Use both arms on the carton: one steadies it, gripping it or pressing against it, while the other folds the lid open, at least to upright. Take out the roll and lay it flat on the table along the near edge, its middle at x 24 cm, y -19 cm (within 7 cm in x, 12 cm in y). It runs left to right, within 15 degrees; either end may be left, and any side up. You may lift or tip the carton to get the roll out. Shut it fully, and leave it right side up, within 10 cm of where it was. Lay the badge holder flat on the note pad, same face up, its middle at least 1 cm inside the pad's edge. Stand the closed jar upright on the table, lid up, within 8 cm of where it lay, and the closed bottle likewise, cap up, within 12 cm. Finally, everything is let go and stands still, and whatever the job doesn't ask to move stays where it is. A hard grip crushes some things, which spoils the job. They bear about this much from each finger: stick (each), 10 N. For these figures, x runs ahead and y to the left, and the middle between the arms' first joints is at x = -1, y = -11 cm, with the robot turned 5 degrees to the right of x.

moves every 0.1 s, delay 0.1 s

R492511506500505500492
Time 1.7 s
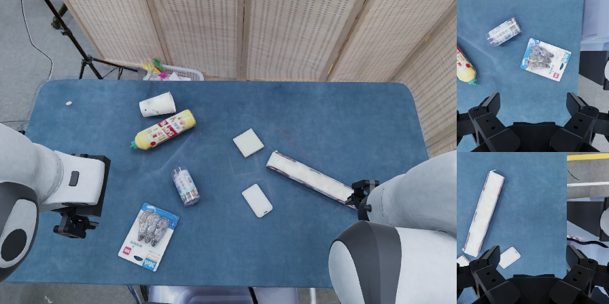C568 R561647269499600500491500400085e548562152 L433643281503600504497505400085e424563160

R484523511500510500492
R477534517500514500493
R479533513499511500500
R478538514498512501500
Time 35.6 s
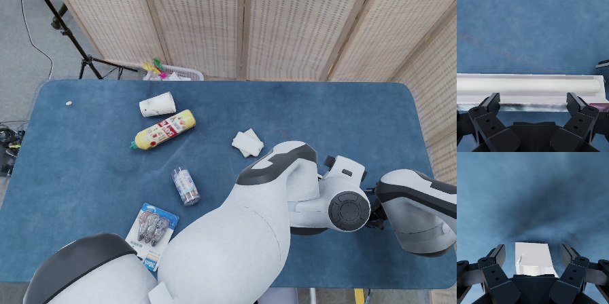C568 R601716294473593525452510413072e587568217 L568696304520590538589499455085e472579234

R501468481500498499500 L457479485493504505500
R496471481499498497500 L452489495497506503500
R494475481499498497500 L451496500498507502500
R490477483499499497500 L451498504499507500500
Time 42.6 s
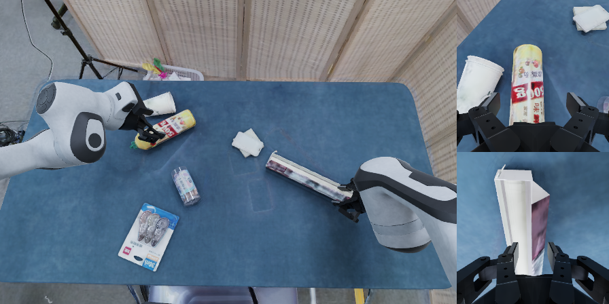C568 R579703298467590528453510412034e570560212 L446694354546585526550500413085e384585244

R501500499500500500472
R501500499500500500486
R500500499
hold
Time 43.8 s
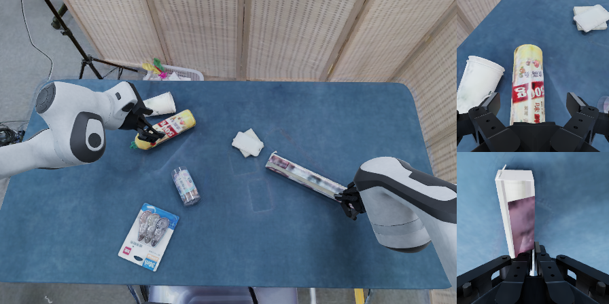C568 R579703298467590528453510412003e570560212 L445694354546585527550500414085e384584244

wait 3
R496498497500508500497
R492497494500516500497
R489495492499522500497
R485493488498524499497
R489486492493517502497
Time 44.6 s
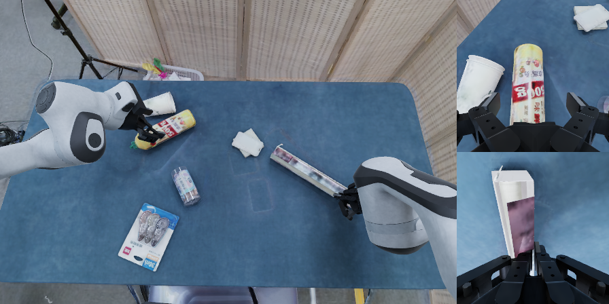C568 R578703298471589534440510421003e568560212 L445694354546585527550500414085e384584244

R495480497489510506497
R504477504485505511497
R511477508482503514497
R517482513481502516497
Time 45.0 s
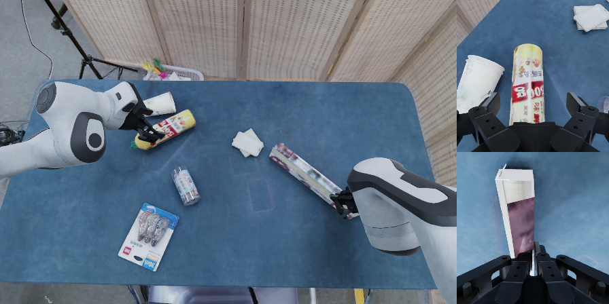C568 R576700297467591527432497426003e565559211 L445694353546585526550500414085e384584244

R519488516480502518497
R518497520480502519497
R517505522479502520497
R518511525479502520497
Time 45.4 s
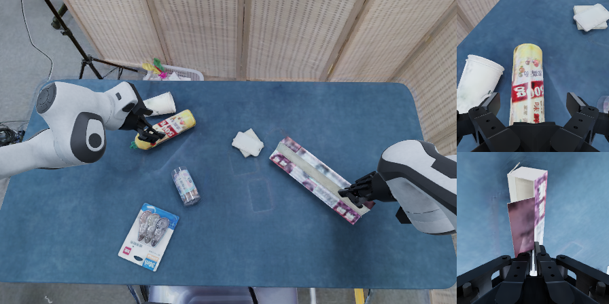C568 R580695299453588510434473430003e572561212 L445694353546585526550500414085e384584244

R519514526479501520497
R519515527480501519497
R519515527480500518497
R519515526480500516497
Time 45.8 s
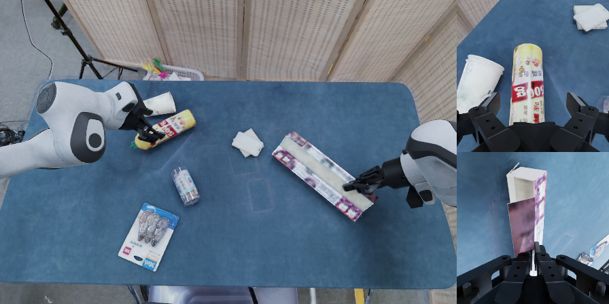C568 R584697304436577496442448438003e589572221 L445694353546585526550500414085e384584244

R520514525480500515497
R520516525480500515497
R520517524480499515497
R519517522482499512497
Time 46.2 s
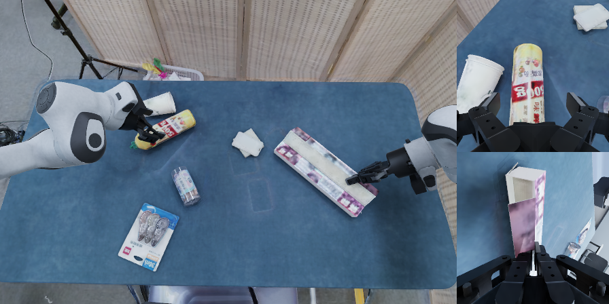C568 R588700309423562484453428449003e600588231 L445694353546585526550500414085e384584244

R519516520485499510497
R517513516489499506497
R515509512492499503497
R514506510494499501497
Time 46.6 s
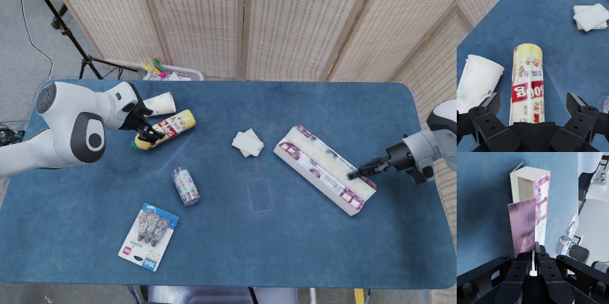C568 R591704313416550477463417458003e606604239 L445694353546585526550500414085e384584244

R513504508495499499497
R515504509496499498497
R516505510496498498497
R517505511496498497497
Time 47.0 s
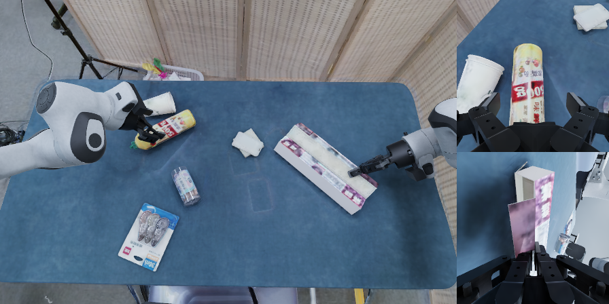C568 R593705316415547476465416460003e607610241 L445694353546585526550500414085e384584244

R517505510496499497497
R516505509497499497497
R516504508497499497497
R516503507497499497497
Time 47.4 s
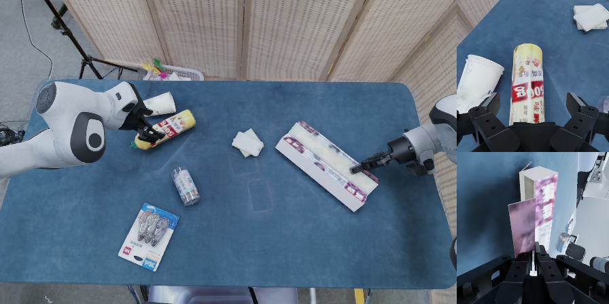C568 R595706319415547475465415460003e607615243 L445694353546585526550500414085e384584244

R516502507497499497497
R515502505496500497497
R513502502496500497497
R511502500496500497497
